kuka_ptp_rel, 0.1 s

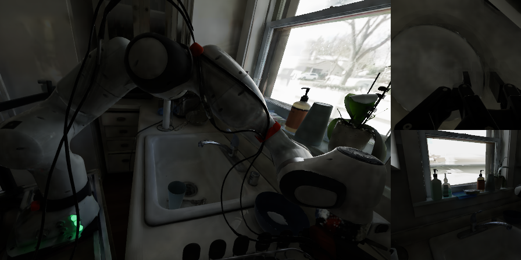R joints -23 47 -27 -87 20 139 -67, 526 -540 34, 5 -19 -98, -24 95 -20, 31. Camera 85 -500 506, 55 72 -42, 82 -56 11

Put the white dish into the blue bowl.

PTP_REL {A1 0.04, A2 0.01, A3 -0.07, A4 -0.04, A5 0.08, A6 0.03, A7 -0.07}
GRIP(0.0)
